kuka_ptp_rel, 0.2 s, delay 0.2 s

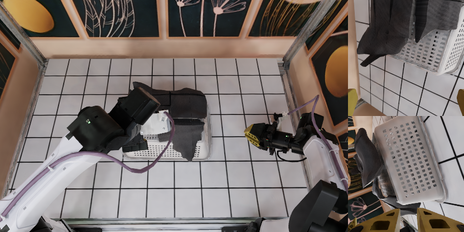R joints -25 94 61 -51 -62 13, 327 -298 139, 42 77 -48, -34 -35 -87, 14. L joints -44 101 113 -77 -18 42, 315 63 271, 50 -5 -86, -86 -12 -50, 92. Camera 56 -39 865, 42 -1 -91, -1 -100 0

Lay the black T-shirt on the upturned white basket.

R: GRIP(13.9)
L: PTP_REL {A1 2.19, A2 -2.73, A3 -2.17, A4 -0.78, A5 0.06, A6 2.17}
L: GRIP(93.0)
